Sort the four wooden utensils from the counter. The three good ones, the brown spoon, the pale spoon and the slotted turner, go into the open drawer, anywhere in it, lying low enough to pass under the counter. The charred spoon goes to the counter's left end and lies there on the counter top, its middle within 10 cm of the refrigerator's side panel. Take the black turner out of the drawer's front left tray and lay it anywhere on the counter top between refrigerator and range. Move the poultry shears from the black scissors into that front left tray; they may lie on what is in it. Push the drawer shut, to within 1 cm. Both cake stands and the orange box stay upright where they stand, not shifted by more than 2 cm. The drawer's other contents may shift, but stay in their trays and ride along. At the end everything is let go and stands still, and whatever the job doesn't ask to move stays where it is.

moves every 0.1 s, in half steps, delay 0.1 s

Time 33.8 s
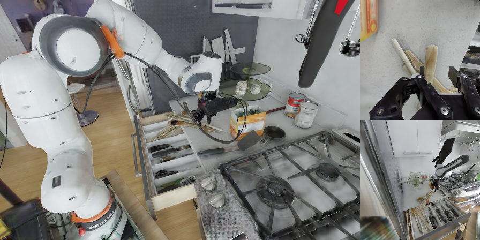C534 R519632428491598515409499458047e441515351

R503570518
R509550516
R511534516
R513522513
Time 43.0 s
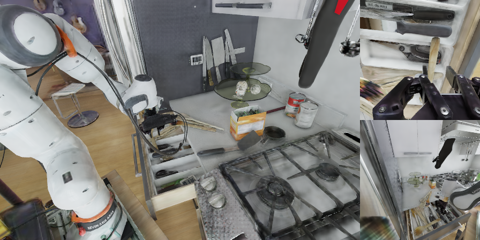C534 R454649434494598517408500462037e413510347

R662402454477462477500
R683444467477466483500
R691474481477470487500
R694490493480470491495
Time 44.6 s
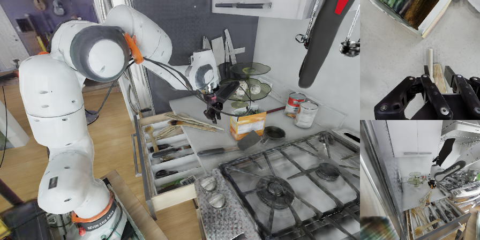C534 R536632432518598499435511425032e449519354

R515494487494494496500
R515494487494494496500
R513496485494496496500
R511498485496496498500
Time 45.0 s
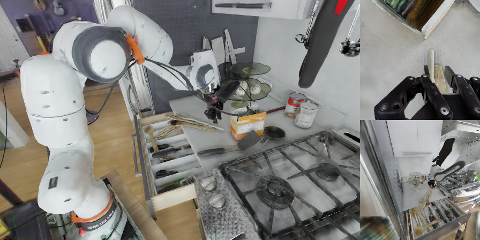C534 R537632432519598499436511424032e450519355

R507500488
R504500490
R502500494
hold
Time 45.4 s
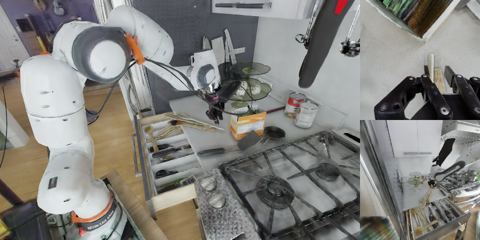C534 R538632431520598498437511423032e450519354

hold
hold
hold
hold
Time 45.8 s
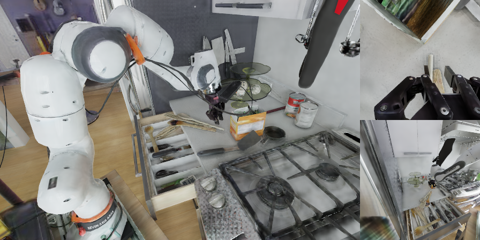C534 R538632431520598497437511423032e450519354

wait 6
R504516502
R508532506
R514554507
R520570507500498498500
R522568509
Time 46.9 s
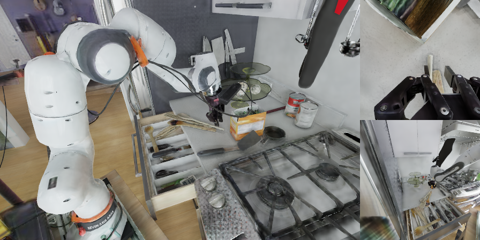C534 R538636430519598496438509422032e453521355

R520562509504502496500
R517542511506504496500
R515524511506504496500
R511510512504504494500
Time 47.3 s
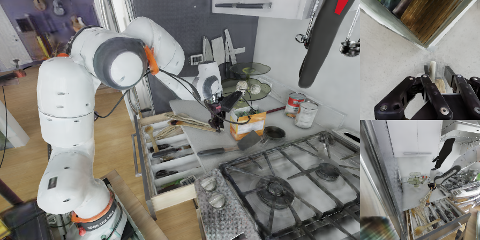C534 R540645430517598496440507421032e458524356

R509502512504504494500
R506500510504504494468
R506500510504506494468
R506502508504506494471
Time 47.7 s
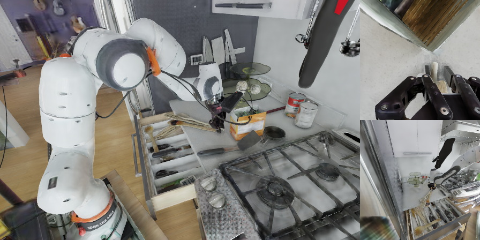C534 R541646430518598496439508421025e459525357

R504502506504504496480
R500502504502502498489
R500502500502502498490
R498502498500500500490
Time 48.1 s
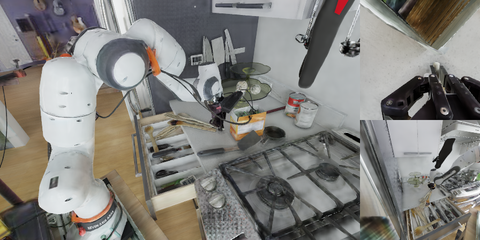C534 R542646432520598497438510422011e459525357

R498502496500500500490
R496502496
R496502496
R496502496
R496500496
R492478496
R488456497
R484440497
R480430495
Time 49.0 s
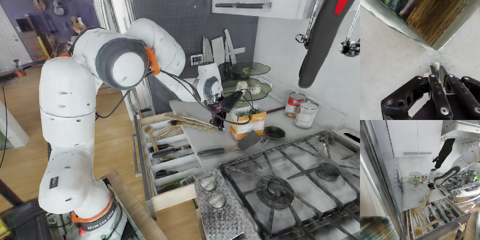C534 R542644432521598498438512422011e458524357

R478444493
R478460491
R480478491498498506490
R482488491498498506490
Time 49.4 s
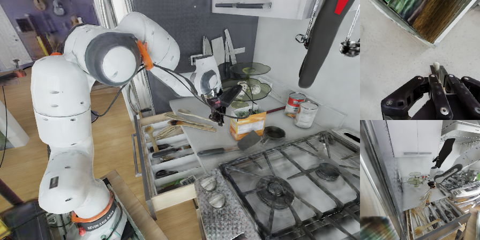C534 R541638432523597498438513423011e454522356

R484490493498498508490
R486488495498498506490
R488486497498498506490
R494488496
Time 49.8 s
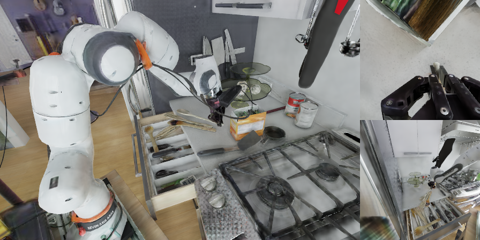C534 R540638432521598498438511423011e454521356

R496492498
hold
hold
hold
